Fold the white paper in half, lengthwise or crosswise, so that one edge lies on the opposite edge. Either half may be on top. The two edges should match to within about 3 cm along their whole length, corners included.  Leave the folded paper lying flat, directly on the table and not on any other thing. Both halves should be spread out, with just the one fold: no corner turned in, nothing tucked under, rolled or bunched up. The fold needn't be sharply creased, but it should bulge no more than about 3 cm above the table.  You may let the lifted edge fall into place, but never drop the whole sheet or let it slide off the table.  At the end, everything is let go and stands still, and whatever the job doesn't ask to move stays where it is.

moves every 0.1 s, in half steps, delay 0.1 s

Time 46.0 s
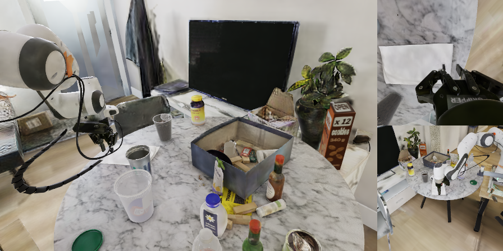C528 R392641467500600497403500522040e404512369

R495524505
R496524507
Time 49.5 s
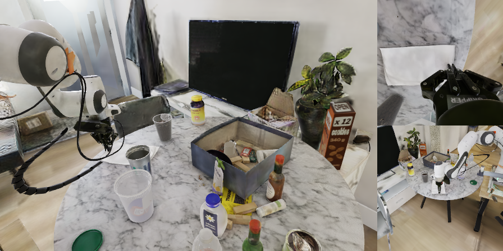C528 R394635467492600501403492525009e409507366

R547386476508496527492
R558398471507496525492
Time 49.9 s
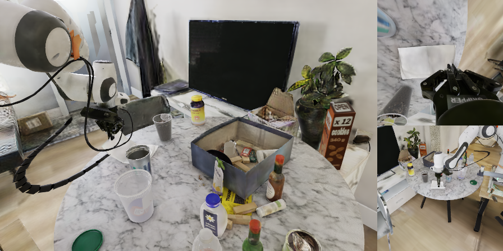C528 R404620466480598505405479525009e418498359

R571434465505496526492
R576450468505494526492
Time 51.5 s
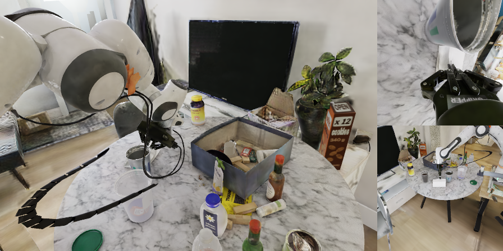C528 R443635451450586510417449522009e446513349

R522540521
R521528521
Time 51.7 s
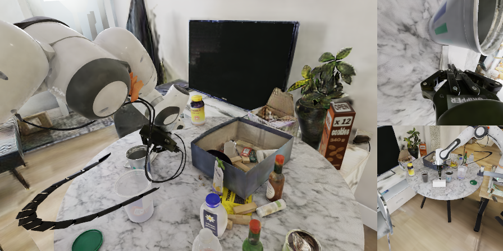C528 R444638451450586510417449522009e447515349

R521518521
R520510519
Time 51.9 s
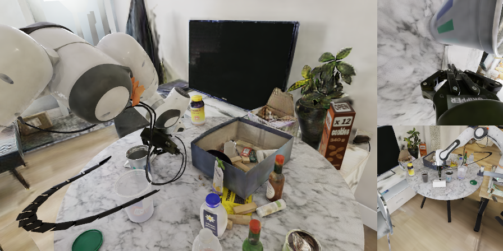C528 R444640451449586510417448522009e447517350

R519504517
R519500517503498497531
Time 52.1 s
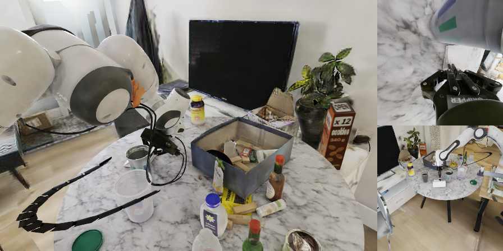C528 R444641451449586510417448522009e447518350

R519498515503498497531
R519496515503498497530
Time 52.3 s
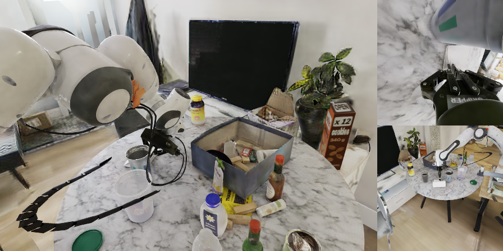C528 R444641452449586511417448522019e447518350

R517496516503498497521
R514488513503498495512
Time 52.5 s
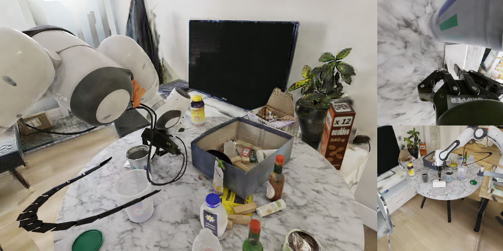C528 R445640452450586511417449522036e447518350

R511482509500498494500
R509460510499498488500
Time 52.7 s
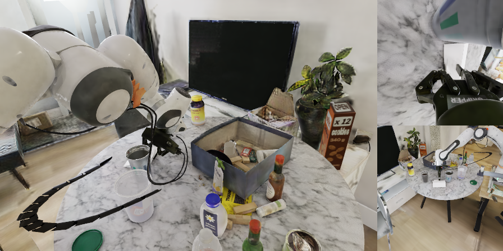C528 R445640452450586511417449521040e447518350

R510436507497498482500
R512408505495498474500
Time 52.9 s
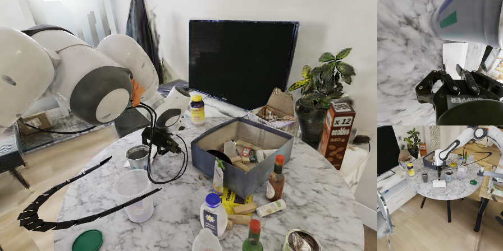C528 R445638454452587511415451520040e446516350

R510390497493500469500
R509382487490500465500
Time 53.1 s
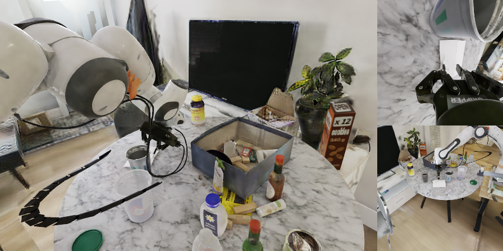C528 R446631456457590510413456520040e443511350

R507380479490500463500
R507402475489502470500
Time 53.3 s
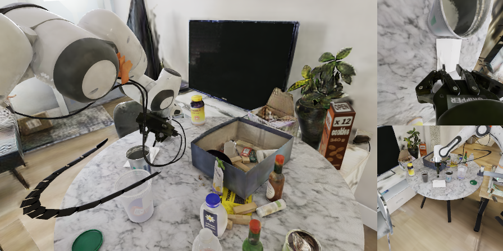C528 R446623457464593509409463520040e440505350

R507426473492502477500
R508458471494502485500
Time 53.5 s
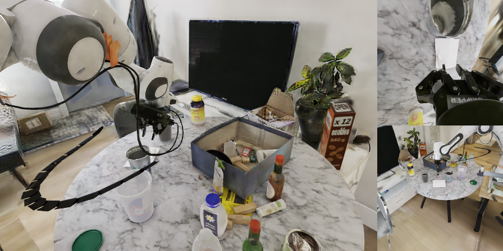C528 R446616457470595508407469521040e436499349

R509482473493502491500
R509494474494502493500
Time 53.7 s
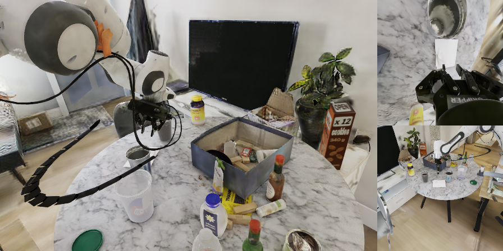C528 R446614456472596507407471521040e435497349

R507498479495502495500
R506496484496502495500
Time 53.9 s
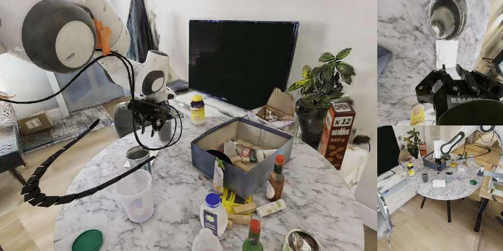C528 R446614455472596507407471522040e435496348

R504492486
R503492489
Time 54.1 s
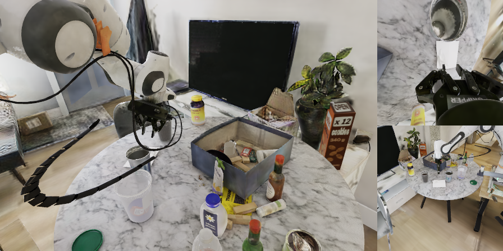C528 R447615454473596506407472522040e435496348

R502492493
R501494496
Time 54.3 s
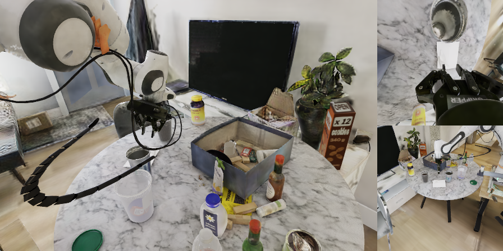C528 R447614454474596506406473523040e435495348

hold
hold
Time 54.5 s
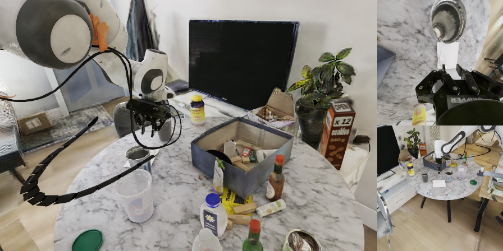C528 R447613453474596505406474523040e434494348

hold
R502504501
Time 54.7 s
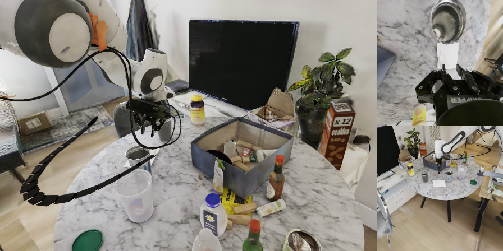C528 R447613453474597505406474523040e434494348

R501502504
R501502504
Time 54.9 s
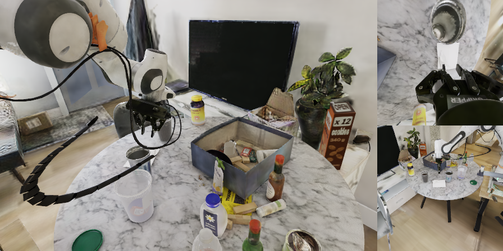C528 R447613453474597505406474523040e434494348

R501502504
R501502504
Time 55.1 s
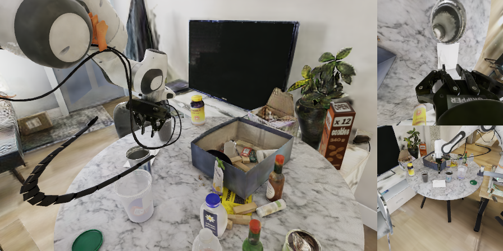C528 R447613453474597505406474523040e434494347

R501502504
R501502504
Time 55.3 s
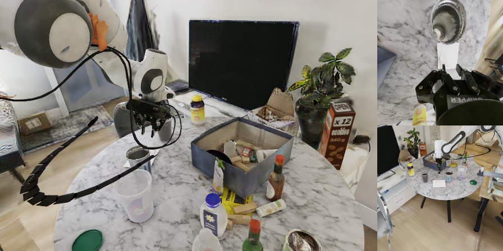C528 R447613453474597505406474523040e434494347

R499502504
R499502502
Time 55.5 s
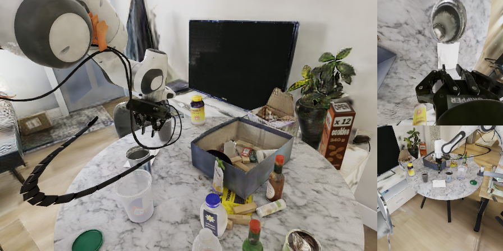C528 R447613453475597506406474523040e434494347

R499502502
R499502502
